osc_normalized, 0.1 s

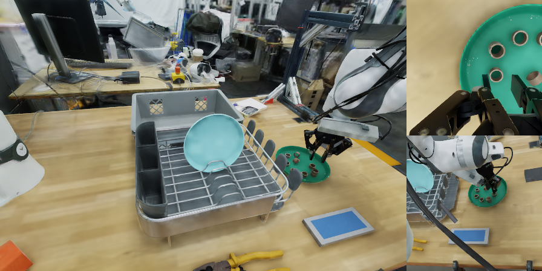R 524 36 55, -3 0 -100, 54 84 -2, 32. Camera 125 539 480, 79 -20 -58, -21 -98 5

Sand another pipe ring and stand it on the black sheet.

[0.000, 0.000, 0.000, -0.004, -0.006, -0.001, 0.28]
